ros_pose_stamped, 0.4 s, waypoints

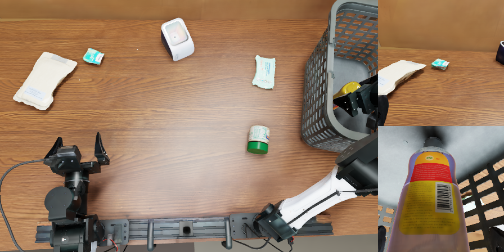R 361 -519 167, 42 28 -86, -51 86 3, 90. L 244 259 190, 99 6 -9, 6 -100 3, 98. Camera 50 -2 903, 30 -4 -95, -5 -100 3
right_pose: {position: {x: 0.3610, y: -0.5190, z: 0.1673}, orientation: {x: -0.253, y: 0.932, z: 0.081, w: 0.248}}
right_gripper: {position: 0.0899}
left_pose: {position: {x: 0.2440, y: 0.2591, z: 0.1905}, orientation: {x: -0.738, y: -0.031, z: -0.674, w: 0.011}}
left_gripper: {position: 0.0976}

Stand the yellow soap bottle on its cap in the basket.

right_pose: {position: {x: 0.3564, y: -0.5323, z: 0.2441}, orientation: {x: -0.280, y: 0.928, z: 0.025, w: 0.244}}
left_pose: {position: {x: 0.2440, y: 0.2590, z: 0.1906}, orientation: {x: -0.738, y: -0.031, z: -0.674, w: 0.011}}
